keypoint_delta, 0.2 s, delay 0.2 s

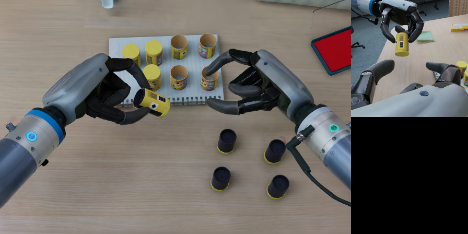R 58 685 350, -97 23 -5, 0 19 98, 47, tips 16 48 143, 13 130 146, 1 82 87, -17 76 79, -36 79 73. L -35 687 332, 97 24 -3, -1 14 99, 30, tips 12 54 145, 15 120 143, 21 79 98, 37 78 84, 54 84 80. Camera 879, 1 91 41, 100 -1 0

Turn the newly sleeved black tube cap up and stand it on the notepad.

R495524488493436506494447518t500500500i500500500 L508523500507441507508437519t500500500i500501500r500500500
